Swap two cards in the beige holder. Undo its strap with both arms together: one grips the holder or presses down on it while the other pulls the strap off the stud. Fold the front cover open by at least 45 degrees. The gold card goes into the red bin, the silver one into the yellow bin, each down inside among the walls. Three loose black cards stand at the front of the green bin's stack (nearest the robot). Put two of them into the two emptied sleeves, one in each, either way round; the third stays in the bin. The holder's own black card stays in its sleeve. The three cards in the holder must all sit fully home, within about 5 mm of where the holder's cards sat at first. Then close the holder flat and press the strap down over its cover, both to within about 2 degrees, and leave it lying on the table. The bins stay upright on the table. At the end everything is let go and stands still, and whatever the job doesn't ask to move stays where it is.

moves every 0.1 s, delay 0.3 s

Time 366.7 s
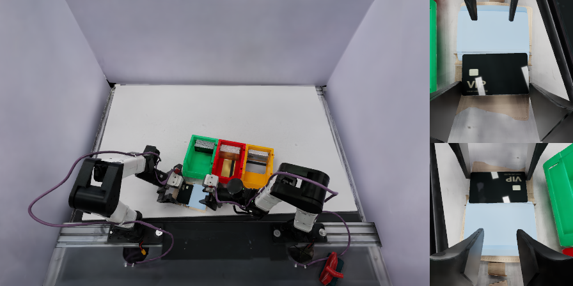C559 R486732326409536523524499597041 L467734329581556480476500403085

R503506499
R503506499
R503506499 L500501500
R503506499
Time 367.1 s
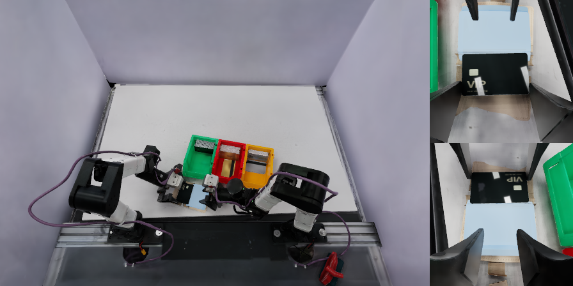C559 R486732326409536523524499597041 L467734330581556481476500403085

R503506499
R503506499
R503505499
R503506499
R503506499
R503506499
R503505499
R503505499
R503505499 L501500500
R503506499 L502500500
R503506499 L503500500
R503506499 L503500500
R503506499 L502500500
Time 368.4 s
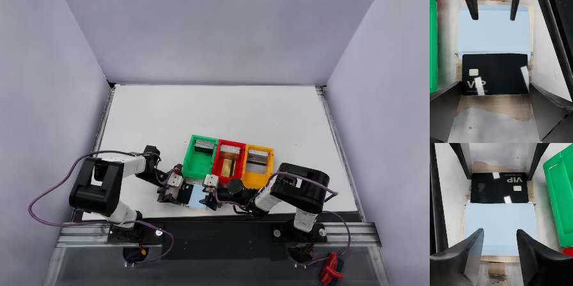C559 R486732326409536523524499597041 L467735330581556480476501403085

R503506499
R503506499
R503505499
R503505499
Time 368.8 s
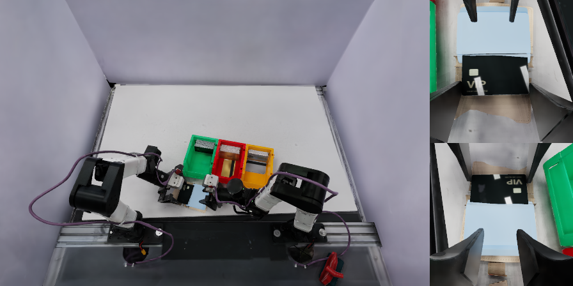C559 R486732326409536523524499597041 L468735329580556480475501403085

R503506499
R503506499
R503506499
R503505499
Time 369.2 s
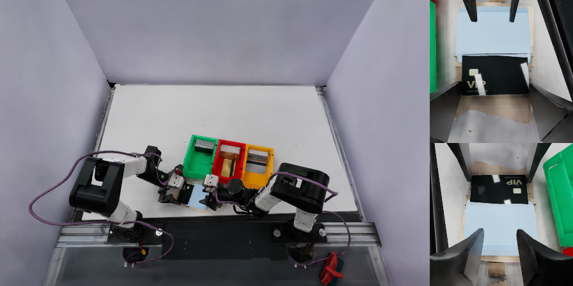C559 R486732326409536523524499597041 L468735329580556480476501403085

R503506499
R503506499
R503505499
R503505499
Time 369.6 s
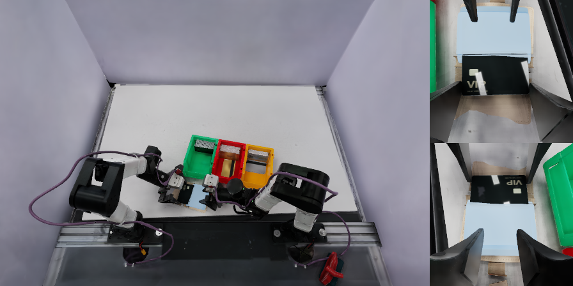C559 R486732326409536523524499597041 L468735329580556480476500403085

R503506499
R503505499 L501499501
R503506499 L502499500
R503506499 L503499500
R503506499 L503499500
R503505499 L503499500
R503505499 L503499500
